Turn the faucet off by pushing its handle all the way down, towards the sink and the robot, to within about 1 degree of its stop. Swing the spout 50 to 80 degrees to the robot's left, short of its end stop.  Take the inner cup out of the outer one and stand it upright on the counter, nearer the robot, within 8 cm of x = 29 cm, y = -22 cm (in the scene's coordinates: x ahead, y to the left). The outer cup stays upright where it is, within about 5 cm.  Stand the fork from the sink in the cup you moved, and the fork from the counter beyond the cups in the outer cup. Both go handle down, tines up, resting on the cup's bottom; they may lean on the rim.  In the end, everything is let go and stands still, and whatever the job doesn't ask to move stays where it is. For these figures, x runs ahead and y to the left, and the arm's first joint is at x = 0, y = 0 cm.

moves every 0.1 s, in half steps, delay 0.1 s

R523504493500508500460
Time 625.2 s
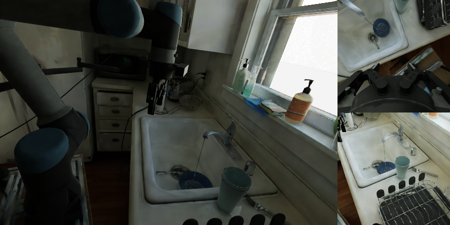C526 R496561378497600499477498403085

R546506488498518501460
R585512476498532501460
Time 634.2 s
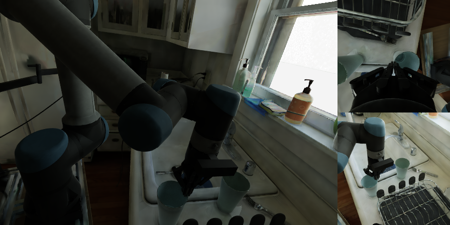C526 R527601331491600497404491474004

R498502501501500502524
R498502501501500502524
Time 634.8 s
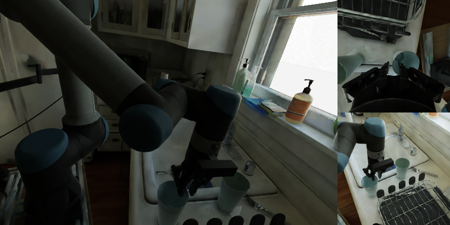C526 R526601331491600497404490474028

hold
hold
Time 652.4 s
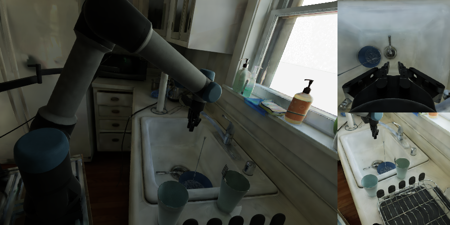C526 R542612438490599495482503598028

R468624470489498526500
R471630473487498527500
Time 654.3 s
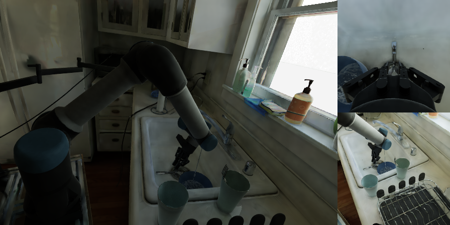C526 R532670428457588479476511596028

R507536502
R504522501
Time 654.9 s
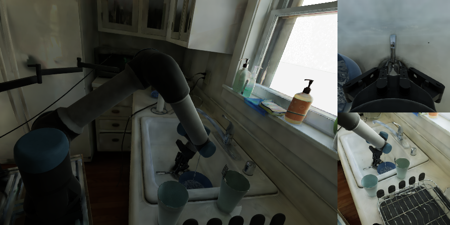C526 R533677429458589479476511596028

hold
hold
R500500500500498500472
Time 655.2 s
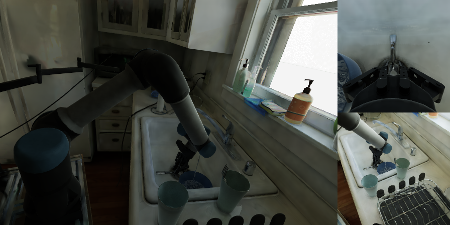C526 R533678429458589479476511596028

R500500500500498500472
R500500500500500500473
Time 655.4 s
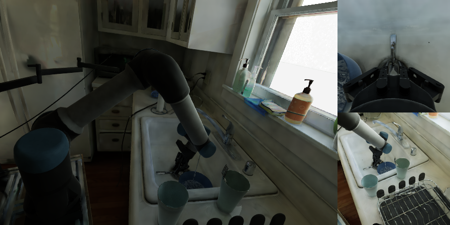C526 R533678428458589479476511596019

R500500500500500500488
R500500500500500500492
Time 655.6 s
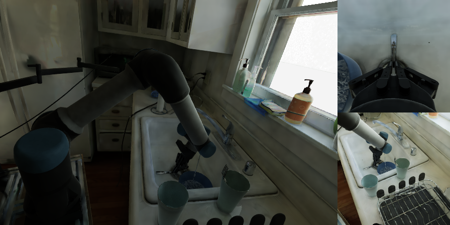C526 R533678428458589479476511596008

R500500500500500500492
R500474500499504496492
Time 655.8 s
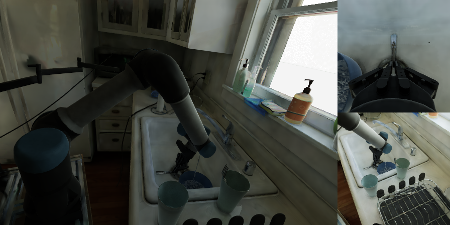C526 R533678428458589479476511596008

R500448500495508491492
R494404500489520478492
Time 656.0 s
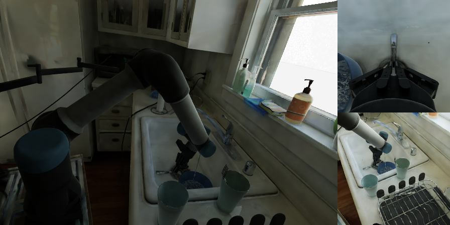C526 R533675428459589479477512597008

R485378498486530467492
R475354495482540455492
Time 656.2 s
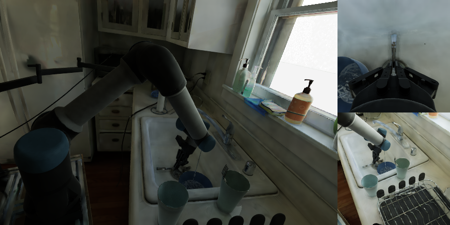C526 R533667428464591478485517597008

R475350493481542451492
R475352480480542454492
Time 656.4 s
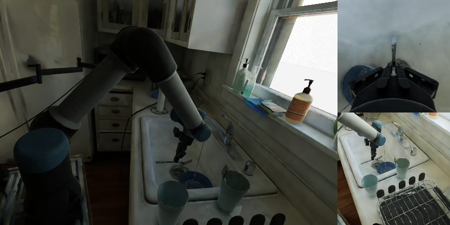C526 R530654427474594477500524597008

R476358470482540455492
R480368448483536459492
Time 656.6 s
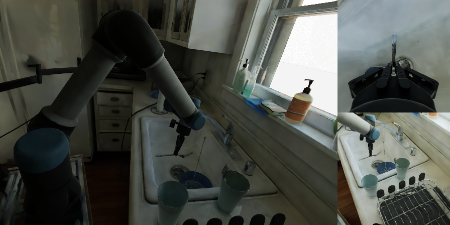C526 R528641426485595473517529594008

R482374434484534463492
R488386414486530469492
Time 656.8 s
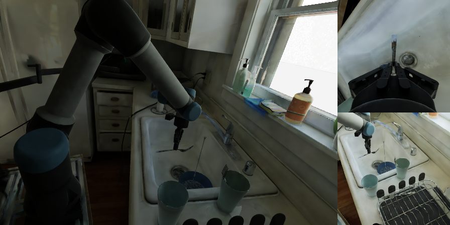C526 R526627419496595468535531588008

R490392400489526470492
R494398387489524472492
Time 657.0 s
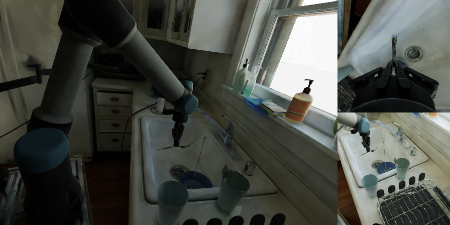C526 R526619413500594465543531585008

R495398382490524474492
R497400380488524474492
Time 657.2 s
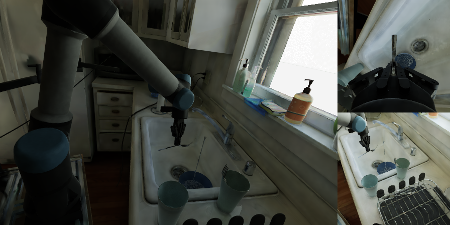C526 R525610402506592462552530580008

R494402378488522474492
R494402378488522474492
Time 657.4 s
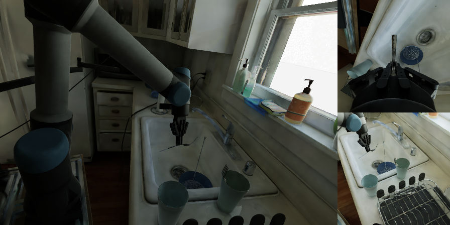C526 R525601391510590458560528575008

R492402379490524476492
R492404379490524474492
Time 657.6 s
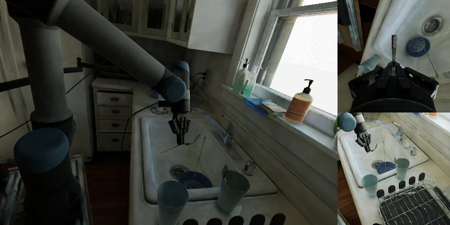C526 R525592380514587454567526569008

R492406377490524474492
R490418373488524474492
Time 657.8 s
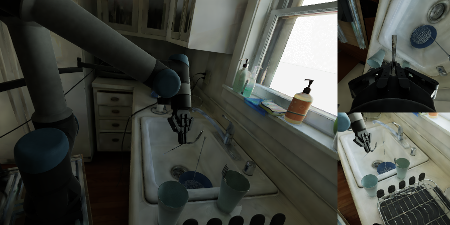C526 R524584369517585450574522563008

R488426372488524474492
R485444369487526472492
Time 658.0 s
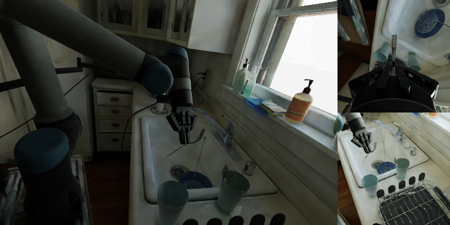C526 R524576358520581445581518556008

R484454365489526470492
R482470367489526472492
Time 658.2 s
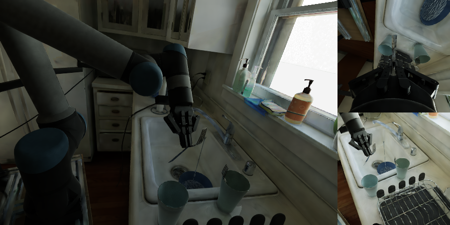C526 R523571345522577440586513549008

R480480374488522474492
R483492405490518482492
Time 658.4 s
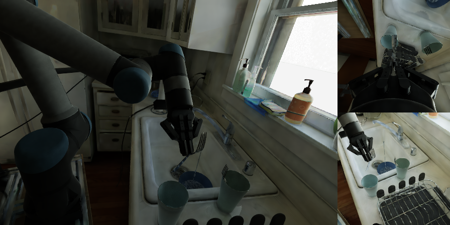C526 R521569333524573436591506541008

R487496431493512485492
R493498469498506492492
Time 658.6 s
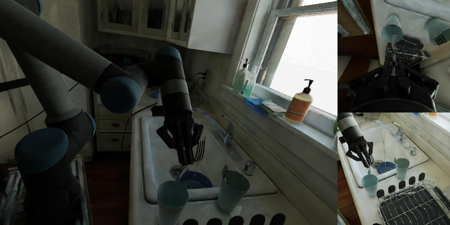C526 R520568325525569432593502536008

R494498487
hold
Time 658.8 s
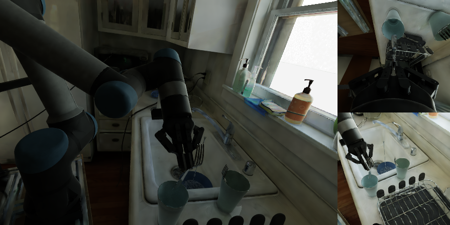C526 R520568322525568431594500534008

hold
hold
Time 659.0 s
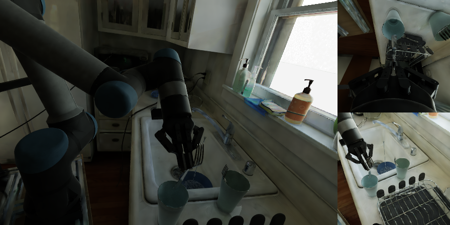C526 R520568322525568431594500534008

hold
hold
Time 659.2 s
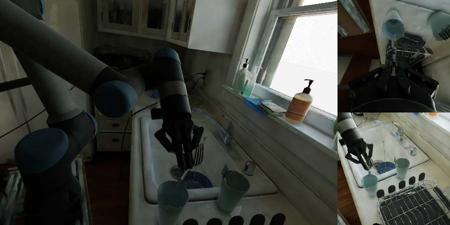C526 R519568322525568431594500534008

hold
R499522502
R497544505
R496574507
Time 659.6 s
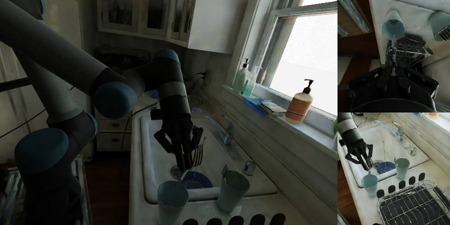C526 R519570322525568431594500534008

R497586509
R497596511
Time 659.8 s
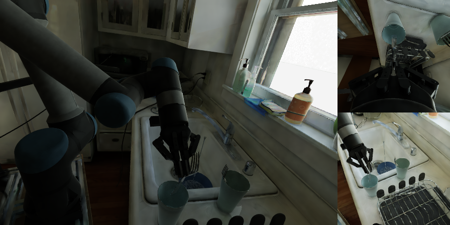C526 R519576323525568431594500534008

R498596513
R497590511
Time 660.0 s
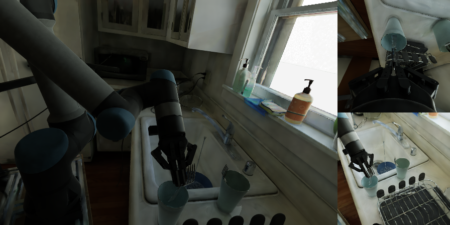C526 R519585324525568431594500534008

R497582509
R498558507
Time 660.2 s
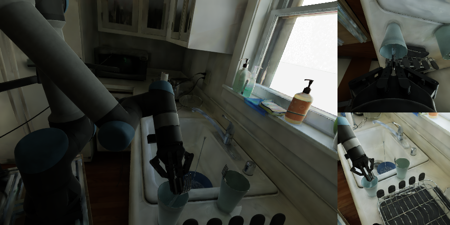C526 R518593325525568431594500534008

R498542507
R499528504
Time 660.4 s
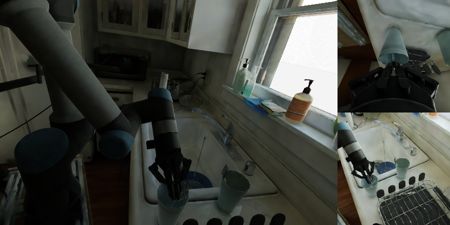C526 R518599325525568431594500534008

R499526504
R501516502
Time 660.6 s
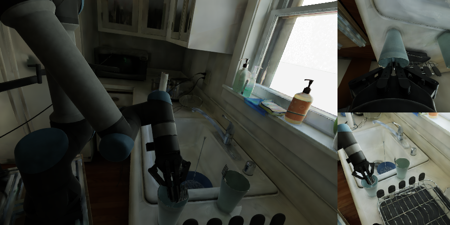C526 R518601325525568431594500534008

R501508502
hold
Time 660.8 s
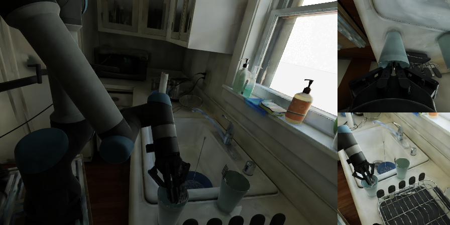C526 R518602326525568431594500534008

hold
R500502500500500500520
